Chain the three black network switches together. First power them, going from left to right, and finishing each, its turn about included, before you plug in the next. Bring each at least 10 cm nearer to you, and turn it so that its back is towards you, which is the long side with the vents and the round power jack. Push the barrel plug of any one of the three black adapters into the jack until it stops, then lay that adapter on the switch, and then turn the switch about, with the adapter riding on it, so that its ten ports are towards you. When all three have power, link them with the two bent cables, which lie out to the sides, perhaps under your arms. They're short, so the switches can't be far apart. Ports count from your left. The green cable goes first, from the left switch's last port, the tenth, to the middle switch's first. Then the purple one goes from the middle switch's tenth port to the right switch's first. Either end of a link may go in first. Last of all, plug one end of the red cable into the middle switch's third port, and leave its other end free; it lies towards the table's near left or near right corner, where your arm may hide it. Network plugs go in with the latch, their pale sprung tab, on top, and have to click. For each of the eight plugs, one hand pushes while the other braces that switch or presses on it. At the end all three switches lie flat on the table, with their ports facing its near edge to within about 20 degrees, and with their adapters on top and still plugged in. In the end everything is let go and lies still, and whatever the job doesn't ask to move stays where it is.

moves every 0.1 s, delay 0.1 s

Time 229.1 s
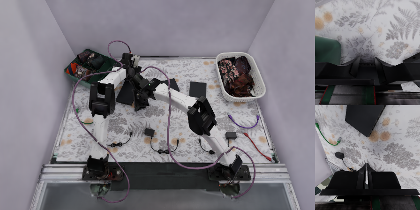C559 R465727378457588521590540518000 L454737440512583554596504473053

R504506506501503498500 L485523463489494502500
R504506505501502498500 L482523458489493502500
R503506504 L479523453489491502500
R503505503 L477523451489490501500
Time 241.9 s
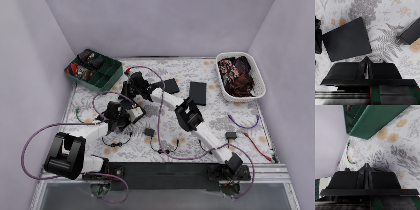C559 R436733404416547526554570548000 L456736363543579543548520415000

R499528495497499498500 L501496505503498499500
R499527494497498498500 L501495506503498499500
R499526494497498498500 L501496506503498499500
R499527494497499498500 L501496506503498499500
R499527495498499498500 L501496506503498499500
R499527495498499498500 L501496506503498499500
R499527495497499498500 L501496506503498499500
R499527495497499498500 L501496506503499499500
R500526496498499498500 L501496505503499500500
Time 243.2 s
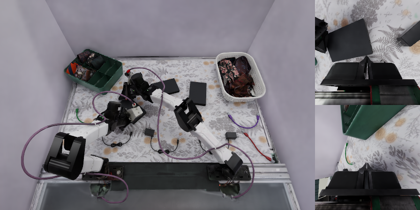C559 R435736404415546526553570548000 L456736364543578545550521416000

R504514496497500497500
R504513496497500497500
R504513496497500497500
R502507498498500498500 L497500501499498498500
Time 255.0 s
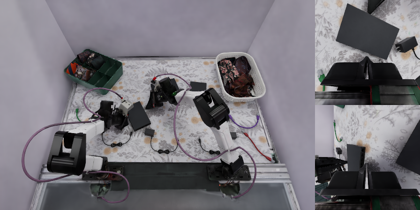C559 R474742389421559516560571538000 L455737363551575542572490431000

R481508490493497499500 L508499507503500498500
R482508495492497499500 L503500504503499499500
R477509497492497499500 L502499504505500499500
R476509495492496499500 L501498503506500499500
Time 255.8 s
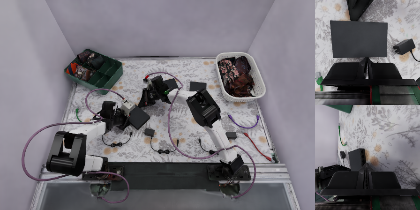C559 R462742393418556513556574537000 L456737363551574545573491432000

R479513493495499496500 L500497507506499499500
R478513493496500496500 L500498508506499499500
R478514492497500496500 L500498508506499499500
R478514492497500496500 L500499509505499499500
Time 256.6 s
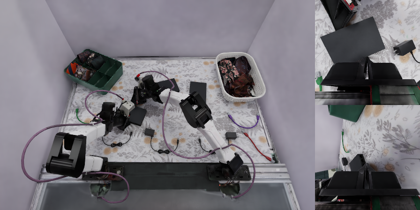C559 R449741397416552515553574540000 L456737364551572547573492432000

R480516494500500495500 L499504510503500499500
R480517493500500495500 L499504510
R480517492501500495500 L499503509
R479517491502500495500 L499502509502499499500
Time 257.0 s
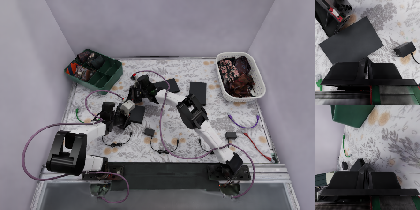C559 R442741399415550519553573543000 L457736365553570548573493432000

R479517490503500494500 L498502510
R479517490503500494500 L498501511503499499500
R487516492502500494500 L498500507
R496515494500500494500 L498499502501500499500
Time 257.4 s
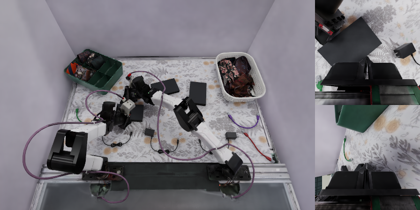C559 R435741400415548523552571547000 L457736366554569549572492431000

R505513502499501494500 L498499497
R507512507499502494500 L498499493499500499500
R508510511500502494500 L498500491
R509509513500503495500 L499500490498500499500
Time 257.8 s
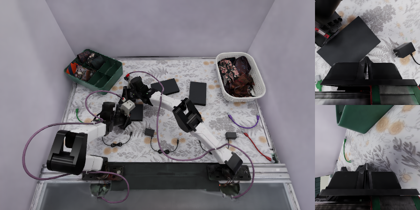C559 R434741400415548523553570548000 L457736364554569548572492431000

R510509514500503495500 L500500492
R510508512500503495500 L500499494
R508506509500502496500 L500499499
R507504507500502496500 L499498504501500500500
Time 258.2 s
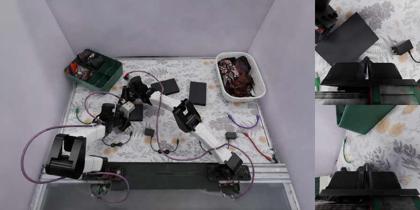C559 R434741401415548523553570548000 L457736362553570547573491432000

R506502505500501497500 L499497508
R506501504500501497500 L499496509
R506501504500501497500 L499496509
R506501504500501497500 L499496509
R506501504500501497500 L499496508
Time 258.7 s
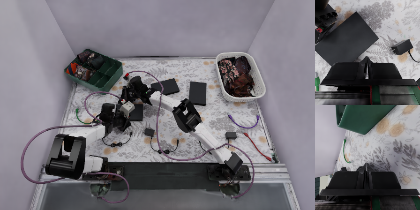C559 R434741400415548523553570548000 L457736362553570547573491432000

R506502504500501497500 L499496508
R505501504500501497500 L500496507
R505501504 L500497506
R505501504 L500497504
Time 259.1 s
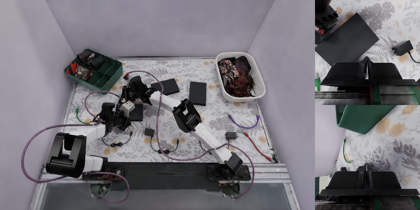C559 R434741400416549522553569548000 L457736363553570547573491432000

R504501504 L500498503
R503501505 L500498503
R502501504 L500498502
R502501504 L500498502
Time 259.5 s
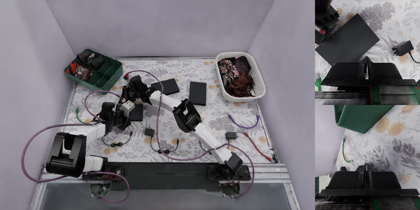C559 R435741400416550522554569548000 L456736364553570547573491432000

R502501504 L501498502
R501501503 L501498502
R501501503 L501498501
R500501502
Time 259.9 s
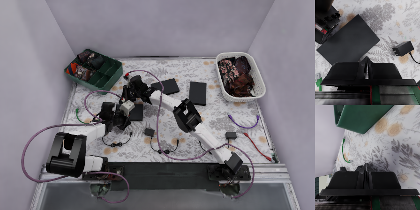C559 R435741401417550523555569548000 L456736364553570548572491432000

hold
hold
hold
hold
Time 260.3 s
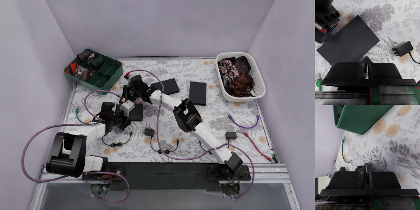C559 R436741402417550523555568548000 L457736364554569548572491431000

R499501499
hold
R499501498
R499501499
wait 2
R504499501 L495495493499496502530
R509497503499500499500 L489490485498492503530
R515492505 L481483475497486504526
R520487507 L475483465495482505500
R523485508 L474493461491481505500
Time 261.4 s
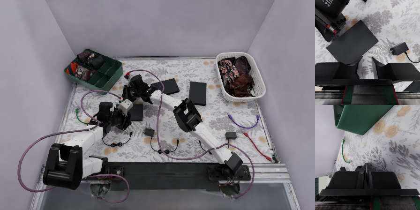C559 R436741402416549523554569548000 L454726362550566556577497436030

R523476508 L475503452487478505500
R520466505 L477511446484476506500
R514463501 L481515449484478505500
R516459495496499499500 L494516457486476505500
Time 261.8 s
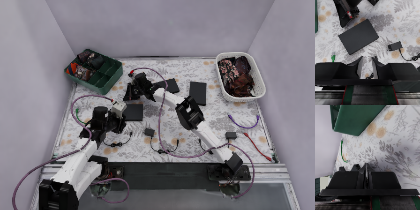C559 R442741406418553524557569544000 L450718352539566564586498449030

R518455491492500499500 L503520465487473506500
R523456489488502499500 L514523484489470506500
R525457489486503499500 L514517504494468506500
R522458489486503501500 L508511523499466505500
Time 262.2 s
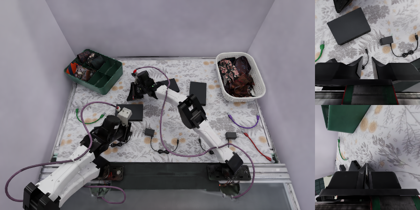C559 R450742405423561521564569535000 L458723343529575560591497459030

R512457490490501503500 L501502526504471503500
R511457488490501504500 L499501521508480499500
R511457486489501504500 L497503514509487498500
R513457486489501503500 L496509509507491499500
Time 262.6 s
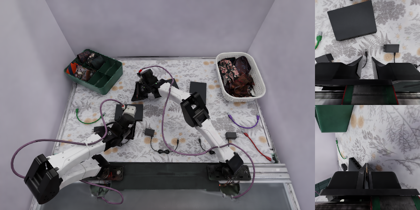C559 R456742403426565517568570523000 L459725348515576564598499478030

R512457488490501503500 L494516504504494501500
R508459490493501504500 L493516501502495503500
R504462490495500505500 L494512500501496503500
R501464490497499505500 L494508500501496503500
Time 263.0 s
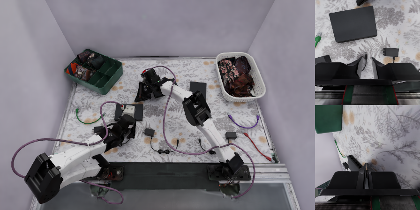C559 R460743402429569514570570512000 L459727349515574566598498480030

R500466491498498506500 L493508499501496503500
R500468491498498505500 L493508499501496503500
R501469491498498505500 L493508498501496504500
R499469493499498505500 L493508498500497504500
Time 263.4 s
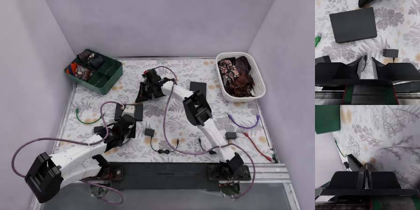C559 R461743401429569513570570510000 L459728350514573567598498482030

R499469493500498505500 L494506498500498503500
R498469493501498505500 L496503500
R498469493501498504500 L498501500
R498469494501498504500
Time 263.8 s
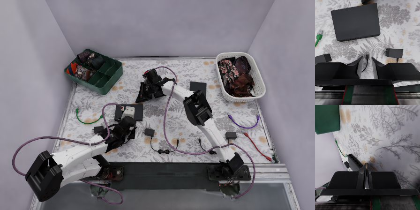C559 R461743401429569512570571508000 L458729349510574567599501484030

R498469494501497504500
R497469494501498504500
R497470496502498505500
R496473499503498505500
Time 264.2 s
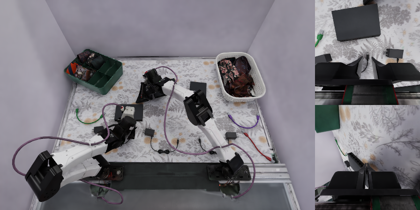C559 R462740399428569511570571508000 L458729349510574567599501484030

R495482500502498504500
R496494501
R497503502
R498505503
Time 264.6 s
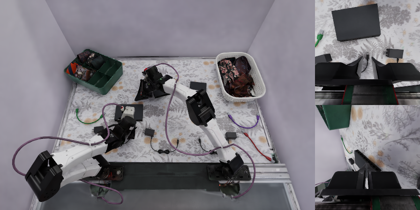C559 R461734399426566511567573510000 L458729349510574567599501484030

R498505503
R498505503
R499507502
R500509501
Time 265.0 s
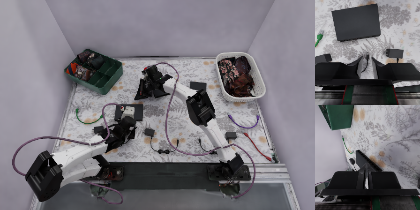C559 R460732399425565512566574511000 L458729349510574567599501484030

R501512500
R501512500
R501511500
R500507500
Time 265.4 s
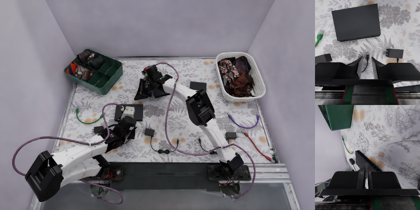C559 R461735399426566511567574510000 L458729349510574567599501484030

hold
R500497501
R500496501
R500496501
R500502501502501500500 L499507500
R500505501 L499513499
R500509501503501501500 L499517499
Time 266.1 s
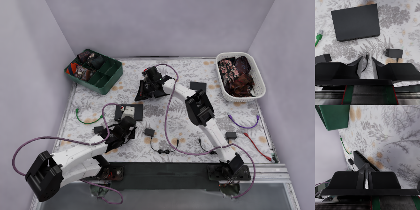C559 R460736400425566511567574511000 L458730349511573567599500483030

R501510500 L500514499
R502511498 L501511501
R501506498 L502509502
R501507497 L501511501
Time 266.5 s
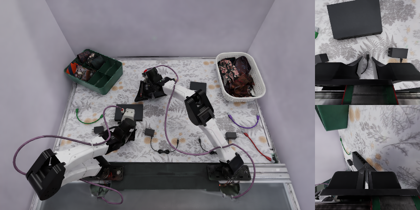C559 R460738400425565512566574512000 L457734349511574567599500483030

R502507496 L500511500
R502507495 L501508501
R502506494 L501504501
R501504495 L501502501
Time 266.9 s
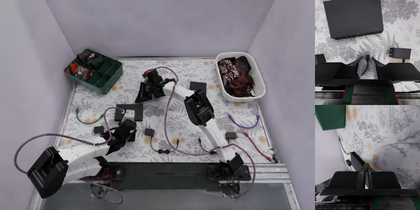C559 R461741399425565511566574511000 L457736349511574567599500483030

R501499497 L500502500
R500494500 L500503499
R501494499 L499503499
R501495499 L499503499
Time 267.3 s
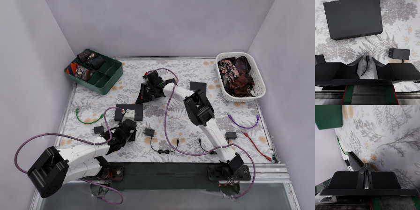C559 R461743399425565512566574511000 L458736349511573567599500483030

R501495498 L499502499
R501494498
R501494498
R500494498
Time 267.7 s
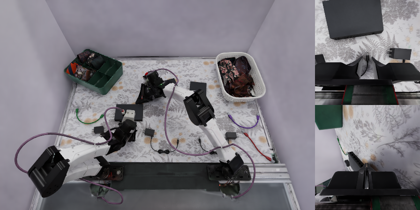C559 R461743399425565513566574511000 L457736349511574567599500483030

R499494498
R499495498
R500495497
R500496498
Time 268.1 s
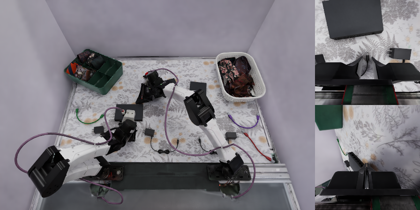C559 R461742399426565514567574511000 L458736349511574567599500483030

R500498499
hold
hold
hold
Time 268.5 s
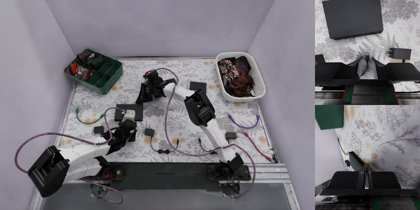C559 R462741398426566513567573511000 L458736349511574567599500483030

hold
hold
L500500500500499500470
L500500500500499499470
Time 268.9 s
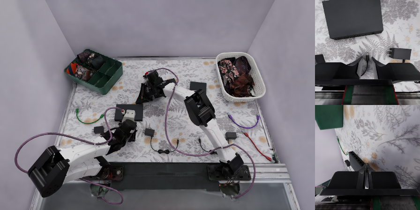C559 R462741398426566513567573511000 L458736349511574567599500483020

L500500500500499500481
L499500501500499499493
L499500501500499499493
L499500501500499499493
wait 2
R499502497 L502490502
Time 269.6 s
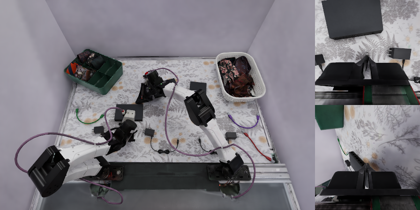C559 R461741399426566514567573511000 L458736349511574567599500483009

R498504494 L505481504500500500493
R499504494 L512482512500495500493
R499504494 L518485519501491500493
R500505495 L519493522501488500493
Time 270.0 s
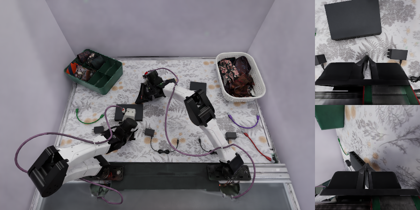C559 R461741398426566513567574511000 L460732351510573567599499487009

R501504496 L515499517500489501493
R501504497 L511497517502492499493
R501502498 L511489520505494497493
R499497500 L510490520505496497493
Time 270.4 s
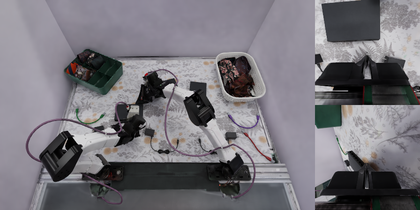C559 R461743397426566513567573510000 L463736354502576565600502494009

R499496500 L508492518504497498493
R499496500 L507492517504498498493
R500497500 L505491518504498498493
R500497501 L504492520503498498493
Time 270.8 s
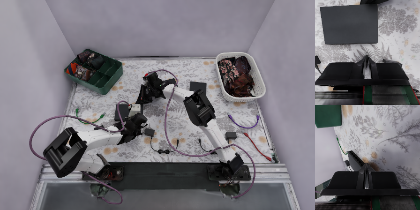C559 R461743397426566513567574511000 L464736356501576565600502496009

R500498501 L504492520503499499493
L505492516503500499493
L506492512503501499493
L506491509502502499493
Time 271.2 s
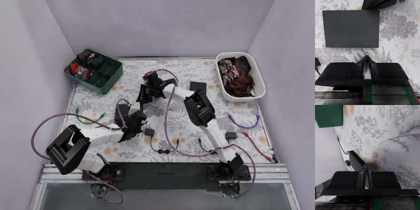C559 R461742397425565513567574511000 L464736359500575566600501498009

L505492508
L505492508
L504492508
L504493507
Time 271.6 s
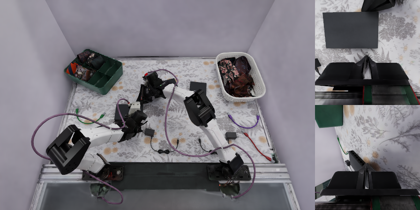C559 R461742397425565513567574511000 L464735360501574567600501498009

L503497504
hold
hold
hold
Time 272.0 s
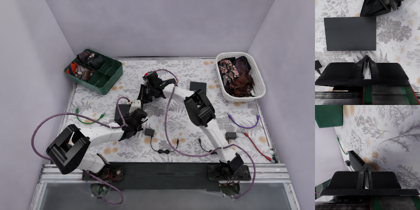C559 R461742397425565513567574511000 L465735361502574567600501496009

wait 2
L500499502
L500499503
L500499505
L501500506501499500493
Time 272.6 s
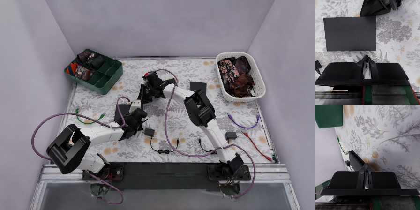C559 R461742397426565513567574511000 L465734362502574567600501496009

L501500506
L501500506
L500499505
L500499504
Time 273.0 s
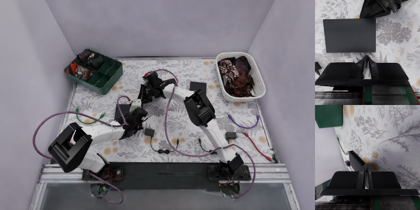C559 R461742397426565513567574511000 L465735363501574567600501497009

L500499502
L500499502
L500499502
L500499502
L500499502
L500499502
L500499502
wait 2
L500499502
L500499503501498499493
L500499503
L500499502
